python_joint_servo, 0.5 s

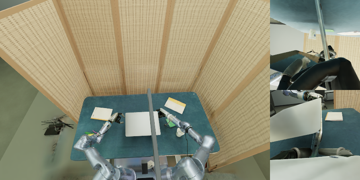R joints 36 -87 50 -65 11 -7 -59, 505 -134 150, -12 95 -30, 99 9 -11, 12, tips -8 99 107, -29 115 142, -33 74 91, -46 78 77, -59 77 63. L joints -48 -84 0 -66 76 53 -58, 473 175 147, -15 -95 -26, 99 -13 -9, 49, tips 7 99 114, 22 140 133, 34 86 85, 42 90 62, 55 91 47. Camera -80 52 1272, 63 0 -78, -3 -100 -2
right.servo_j([0.625, -1.525, 0.865, -1.128, 0.185, -0.114, -1.022])
right.gripper.move(0.012)
right.move_thumb(-0.008, 0.099, 0.107)
right.move_index(-0.029, 0.115, 0.142)
right.move_middle(-0.033, 0.074, 0.091)
right.move_ring(-0.046, 0.078, 0.077)
right.move_little(-0.059, 0.077, 0.063)
left.servo_j([-0.842, -1.461, -0.006, -1.150, 1.321, 0.934, -1.017])
left.gripper.move(0.049)
left.move_thumb(0.007, 0.099, 0.114)
left.move_index(0.022, 0.140, 0.133)
left.move_middle(0.034, 0.086, 0.085)
left.move_ring(0.042, 0.090, 0.062)
left.move_little(0.055, 0.091, 0.047)

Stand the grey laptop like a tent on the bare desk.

right.servo_j([0.627, -1.522, 0.854, -1.132, 0.183, -0.103, -1.022])
right.gripper.move(0.000)
right.move_thumb(-0.008, 0.098, 0.108)
right.move_index(-0.029, 0.114, 0.142)
left.servo_j([-0.882, -1.500, -0.007, -1.045, 1.325, 0.876, -1.099])
left.gripper.move(0.046)
left.move_thumb(0.007, 0.098, 0.115)
